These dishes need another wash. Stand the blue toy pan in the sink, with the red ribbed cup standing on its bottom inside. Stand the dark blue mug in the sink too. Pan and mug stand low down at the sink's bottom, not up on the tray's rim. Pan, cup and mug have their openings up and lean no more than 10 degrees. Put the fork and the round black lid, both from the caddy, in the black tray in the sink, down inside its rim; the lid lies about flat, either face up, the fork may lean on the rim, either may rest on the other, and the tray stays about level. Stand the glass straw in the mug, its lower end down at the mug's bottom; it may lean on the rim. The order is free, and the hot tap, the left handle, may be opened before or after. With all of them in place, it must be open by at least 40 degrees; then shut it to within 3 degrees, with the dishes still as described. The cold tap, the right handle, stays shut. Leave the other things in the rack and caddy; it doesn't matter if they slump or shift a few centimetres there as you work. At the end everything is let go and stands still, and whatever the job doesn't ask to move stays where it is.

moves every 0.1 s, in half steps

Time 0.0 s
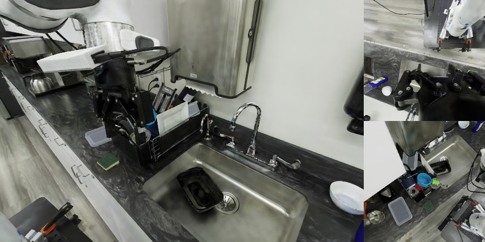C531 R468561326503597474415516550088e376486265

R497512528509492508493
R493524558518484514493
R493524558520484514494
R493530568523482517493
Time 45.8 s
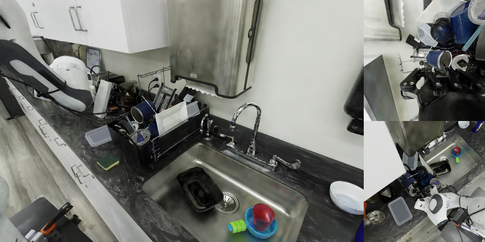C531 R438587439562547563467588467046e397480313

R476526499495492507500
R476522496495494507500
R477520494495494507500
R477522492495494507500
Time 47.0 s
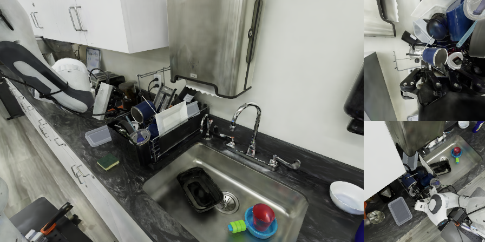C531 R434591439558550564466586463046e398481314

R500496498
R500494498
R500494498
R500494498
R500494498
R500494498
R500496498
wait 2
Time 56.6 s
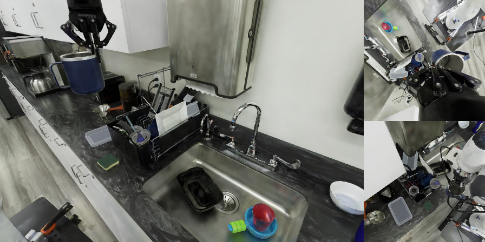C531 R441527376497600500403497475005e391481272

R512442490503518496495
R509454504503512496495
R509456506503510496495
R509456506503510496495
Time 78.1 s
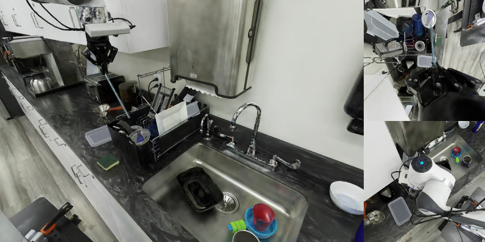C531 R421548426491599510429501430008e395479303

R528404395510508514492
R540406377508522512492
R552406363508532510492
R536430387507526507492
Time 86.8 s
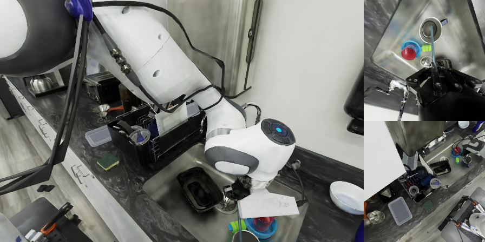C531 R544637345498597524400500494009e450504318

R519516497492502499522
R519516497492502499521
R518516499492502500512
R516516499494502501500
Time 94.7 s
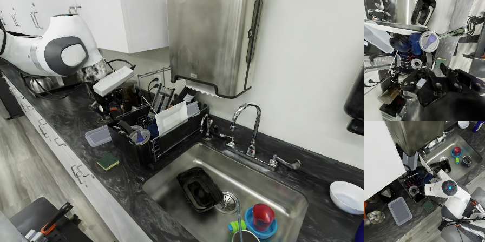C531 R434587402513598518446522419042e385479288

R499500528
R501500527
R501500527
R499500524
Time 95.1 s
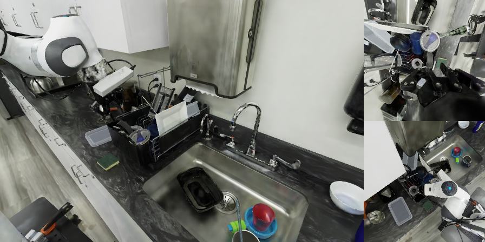C531 R433587404514597519446523419042e386479289

R500498520
R501496515
R502496509
R504498503
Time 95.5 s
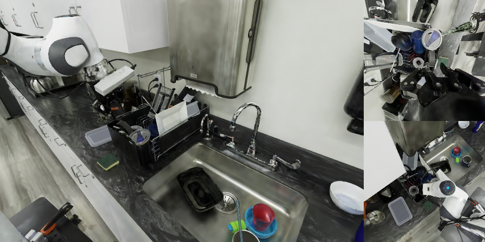C531 R433587406513597519445523420042e387479290

hold
R501498496
R499498496
R499498496
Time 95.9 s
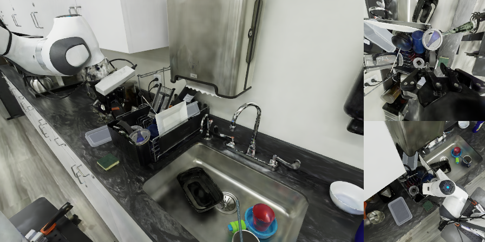C531 R434587406513597519445523420042e387479291

R499498496
R499498496
R499498496
R499498496
R499498496
R500518500
R499534504
R500546508
R500552512
R499548514
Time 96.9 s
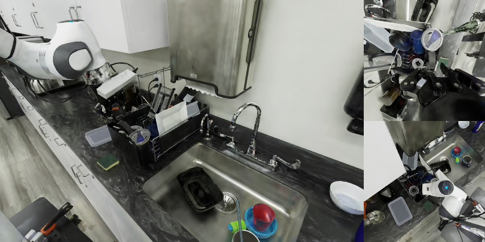C531 R434590406513597518445522419042e388478293

R499542514
R500536512
R500532512
R500530510
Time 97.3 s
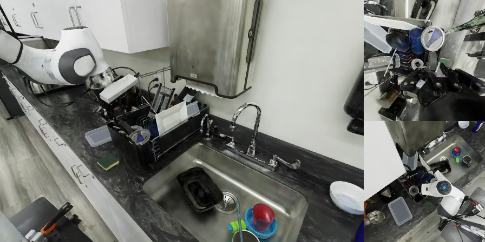C531 R434595408512598518446522419042e391478297

R500528508
R500528508
R501524506
R501520504
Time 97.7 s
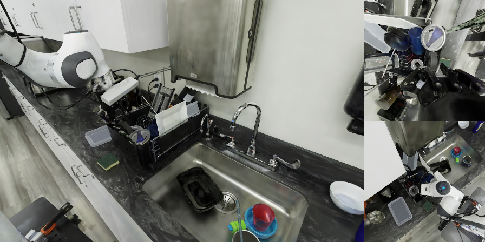C531 R434597408512598518446522419042e392478298

R501516504502502498460
R502512502502502498460
R502510502502502498460
R502510502502502498470
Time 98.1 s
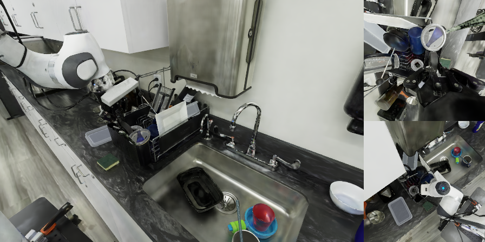C531 R434598409513598518445522419023e392478299

R502510502502502498477
R502510502502502498477
R502510502502502500477
R502510502
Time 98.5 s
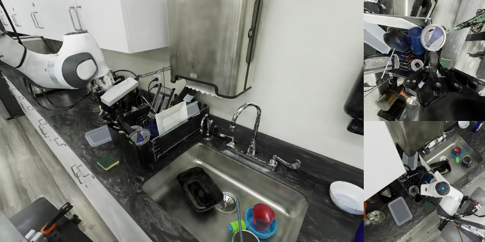C531 R434598409513598518445522419023e392478299

R502510502
R502510502
R502510502
R502510502
R502510502
R502510502
R502510502
R502510502
R502510502
R502510502
R502510502
R502510502
R502510502
R502510502
R502510502
R502510502
R497474495
R492438488
R488394477
R486354467501504504490
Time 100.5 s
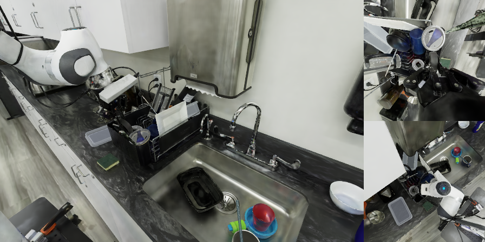C531 R434593408514597518444523420023e390478296

R509364455501516515490
R535390446500526522490
R533434455500520522490
R548470460499524526490
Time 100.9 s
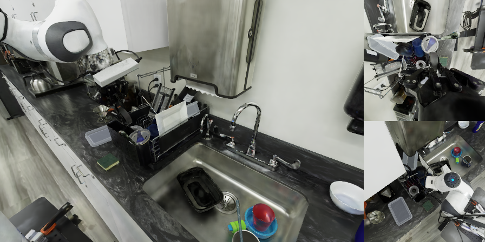C531 R439578402510598518433520429023e385479286

R553490465498528532490
R566496464497532536490
R576498466498536540490
R579498470498538540490
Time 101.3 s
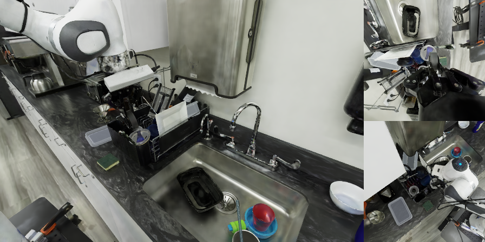C531 R450579394499599516418509443023e388479288

R578498474498538540490
R578496476498536540490
R577494478500538541490
R577494480500540543490
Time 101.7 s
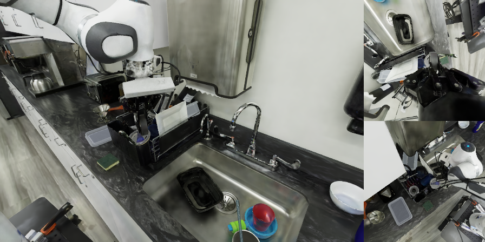C531 R463581388487598517408494462023e395478293

R577494480500540543490
R579500482500540541490
R580504487500540541490
R576514494500542541490
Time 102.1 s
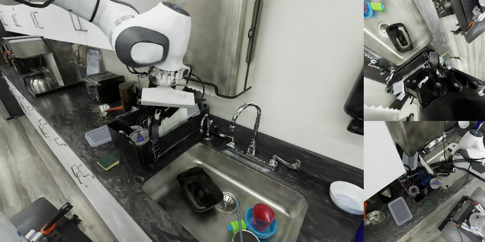C531 R476583382474594521404478483023e403479299

R578522498500542541490
R574536508500540541490
R568548515501538539490
R553540520502528531490
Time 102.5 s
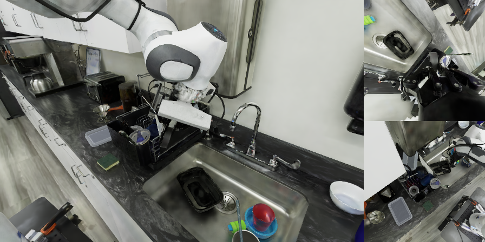C531 R487590379465590527408462504023e415482307

R545548529503524529490
R538552536503522527490
R537558540503524527490
R528540534504516521490
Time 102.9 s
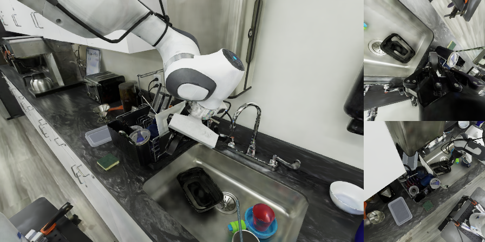C531 R492599381460586531413454515023e424486313

R530546534505516519490
R532550537505518519490
R535558539504520521490
R530546534505516517490
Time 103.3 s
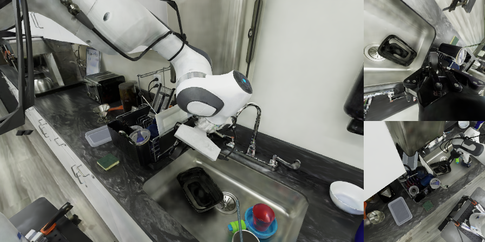C531 R496611384455582535419446524023e432492319

R534552537505516517490
R535556541505518517490
R538564544505520519490
R531548539505516515490
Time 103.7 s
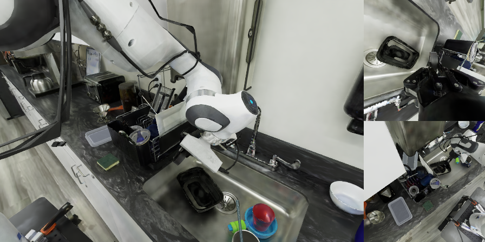C531 R499620386453580538425441531023e439497323

R533554541505516515490
R537558544505518515490
R540566548507520518490
R535550543507516516490
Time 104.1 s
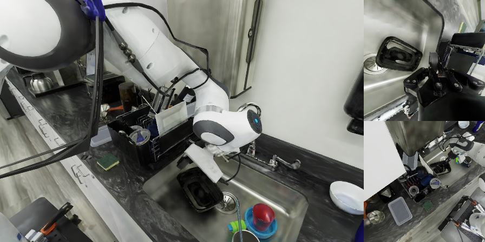C531 R502630388452577542432437538023e446505327

R537556544505518515490
R538560544505520515490
R540562546507520518490
R535550543508516514490
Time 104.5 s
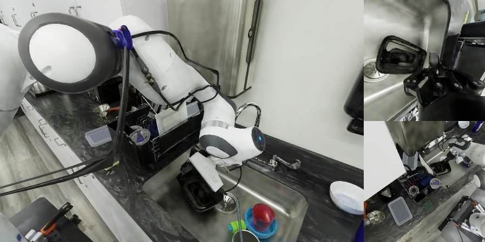C531 R507642391451573547442432545023e453515329

R533546541506514513490
R531538540506514511490
R529528540506512511490
R525522537506510509490
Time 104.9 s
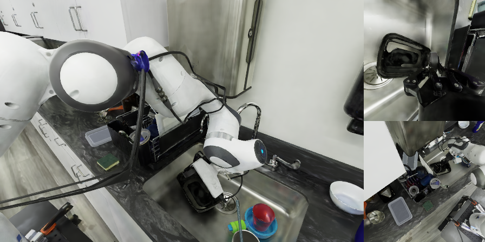C531 R510650393450571550448430549023e458523331

R522516535506508509490
R518510532509508508490
R516506532509506508490
R515502529509506508490
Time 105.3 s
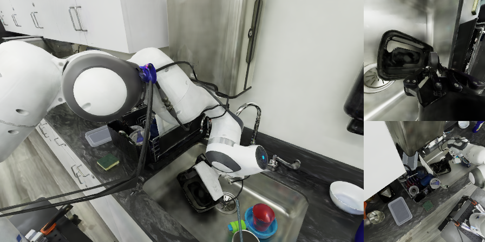C531 R512654394451570551451429551023e460527331

R513502529507506507490
R513500529507504507490
R509496528507504505490
R507492526509502506490
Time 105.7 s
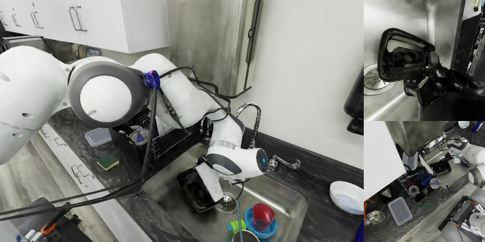C531 R513657395451570552453428552023e461530331

R505486525509502504490
R506484523509500504490
R504482523507500503490
R504482523507500503490
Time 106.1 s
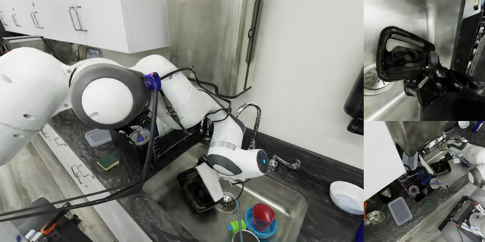C531 R513657396451569553454428552023e462531331

R503484519507500503490
R502490513
R499496504
hold
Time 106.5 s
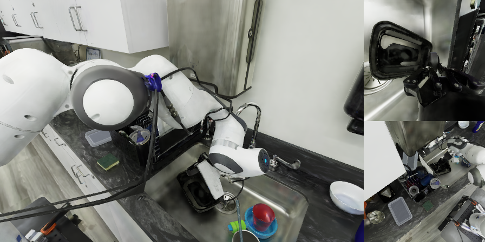C531 R514655398450567555455426550023e462531331

hold
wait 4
R500524498
R500542498500502500490
R500554498
